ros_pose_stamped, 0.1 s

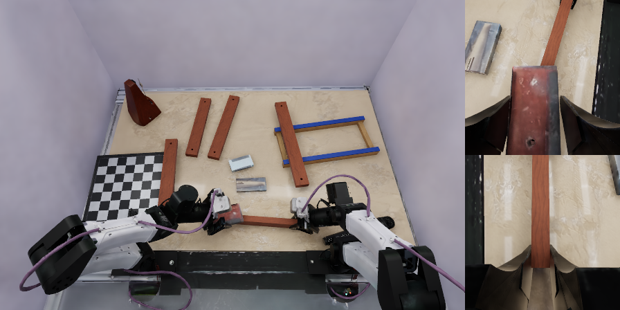R 123 -172 27, 9 84 -54, 100 -9 3, 20. L 141 45 68, 20 -86 -47, -98 -22 -2, 62. Camera -159 -1 963, 51 2 -86, 0 -100 -3
right_pose: {position: {x: 0.1226, y: -0.1718, z: 0.0266}, orientation: {x: -0.644, y: -0.598, z: -0.360, w: 0.314}}
right_gripper: {position: 0.0199}
left_pose: {position: {x: 0.1412, y: 0.0449, z: 0.0681}, orientation: {x: 0.666, y: -0.541, z: 0.407, w: 0.314}}
left_gripper: {position: 0.0624}

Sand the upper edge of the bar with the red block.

right_gripper: {position: 0.0000}
left_pose: {position: {x: 0.1423, y: 0.0374, z: 0.0594}, orientation: {x: 0.666, y: -0.542, z: 0.402, w: 0.317}}
left_gripper: {position: 0.0216}
